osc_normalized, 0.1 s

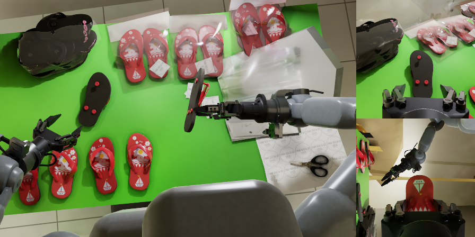R 316 -63 220, 5 98 21, -7 -21 98, 60. L 339 284 117, 56 -43 -71, -53 -84 10, 75. Camera 114 0 1339, 16 -2 -99, -10 -100 0

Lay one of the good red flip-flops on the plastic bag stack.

[0.023, -0.089, -0.032, -0.101, 0.062, -0.031, 0.01, -0.096, 0.026, -0.027, 0.015, -0.009, 0.042, -0.84]
